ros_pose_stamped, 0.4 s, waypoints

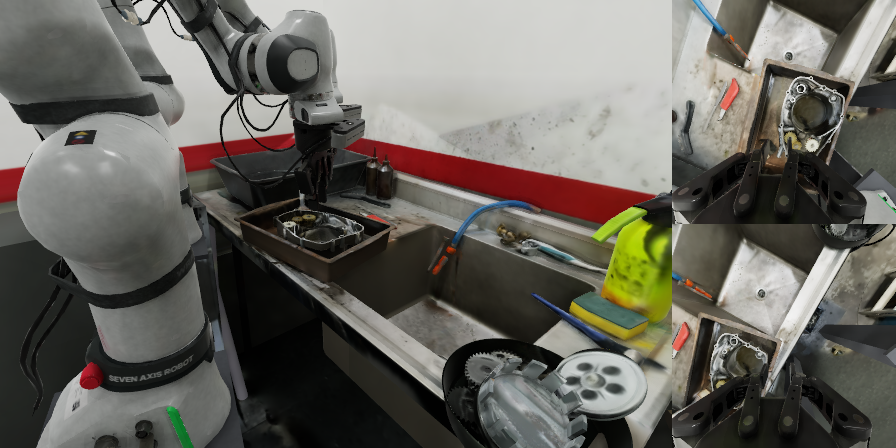R 311 17 224, 5 1 -100, -70 -71 -5, 39. L 414 251 225, 3 -5 -100, -76 -65 1, 33. Camera 65 -701 503, 34 85 -40, 93 -37 0
right_pose: {position: {x: 0.3107, y: 0.0173, z: 0.2241}, orientation: {x: -0.924, y: 0.382, z: -0.021, w: 0.016}}
right_gripper: {position: 0.0391}
left_pose: {position: {x: 0.4137, y: 0.2505, z: 0.2248}, orientation: {x: 0.908, y: -0.417, z: 0.022, w: 0.017}}
left_gripper: {position: 0.0328}

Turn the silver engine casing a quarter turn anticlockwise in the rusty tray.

right_pose: {position: {x: 0.2938, y: 0.1260, z: 0.1402}, orientation: {x: -0.837, y: 0.546, z: -0.019, w: 0.028}}
right_gripper: {position: 0.0307}
left_pose: {position: {x: 0.4359, y: 0.2247, z: 0.1361}, orientation: {x: 0.874, y: -0.485, z: -0.019, w: 0.032}}
left_gripper: {position: 0.0281}
